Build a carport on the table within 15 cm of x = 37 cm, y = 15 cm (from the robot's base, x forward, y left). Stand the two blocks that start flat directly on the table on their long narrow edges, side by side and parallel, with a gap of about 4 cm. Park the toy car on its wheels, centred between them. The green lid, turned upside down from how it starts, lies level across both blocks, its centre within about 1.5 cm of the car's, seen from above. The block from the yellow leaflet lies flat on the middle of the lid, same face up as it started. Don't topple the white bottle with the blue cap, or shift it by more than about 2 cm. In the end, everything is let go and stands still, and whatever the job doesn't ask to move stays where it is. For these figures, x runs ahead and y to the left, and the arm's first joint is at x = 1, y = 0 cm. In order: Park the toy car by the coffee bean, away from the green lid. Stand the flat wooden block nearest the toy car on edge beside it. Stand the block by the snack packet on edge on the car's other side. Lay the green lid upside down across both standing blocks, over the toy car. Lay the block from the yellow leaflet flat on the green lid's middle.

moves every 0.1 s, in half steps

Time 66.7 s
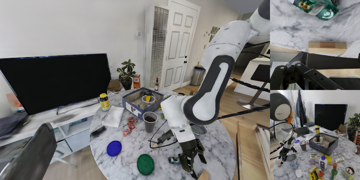C526 R569625292536576446583501556088e619481343

R491514495
R491508500
R494502503
R498500503
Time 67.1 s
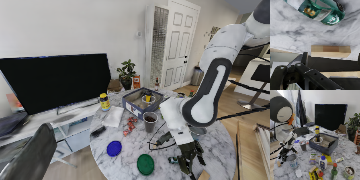C526 R568627292536576446583501556088e617483344

R501496503
R503496502
R504496500
R504496500
R504496500
R504496500
R504496500
R504496500
R504496500
R504496500
R503496502
R502496501
R502496501
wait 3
R505502496
R508506491
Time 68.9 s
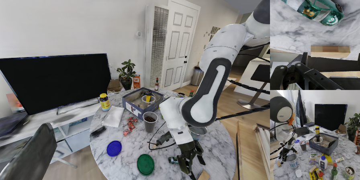C526 R568627292536576446583500556088e617483344

R511512485
R510516483
R508518482
R503520483
